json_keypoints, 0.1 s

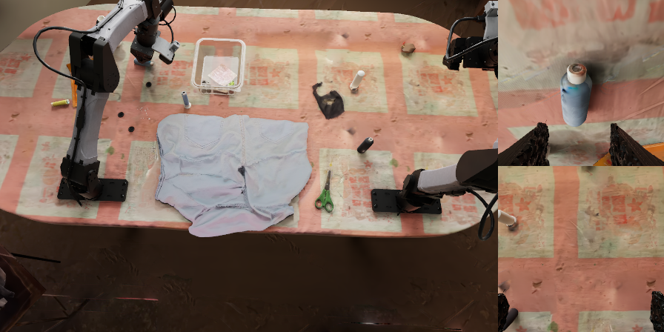R 275 -514 306, 47 -1 -88, -1 -100 1, 94. L 460 373 51, 4 38 -93, -99 17 3, 43. Camera -266 -6 962, 35 1 -94, 4 -100 0
{"right": {"points": [218.9, -512.2, 411.6, 275.9, -456.5, 305.3, 274.8, -570.5, 306.1]}, "left": {"points": [455.2, 328.3, 162.5, 428.7, 378.8, 52.2, 490.9, 368.2, 50.5]}}

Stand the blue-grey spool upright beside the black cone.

{"right": {"points": [218.8, -512.2, 411.6, 275.8, -456.5, 305.3, 274.7, -570.5, 306.2]}, "left": {"points": [456.0, 328.5, 151.0, 430.9, 378.2, 40.0, 493.4, 366.4, 38.8]}}
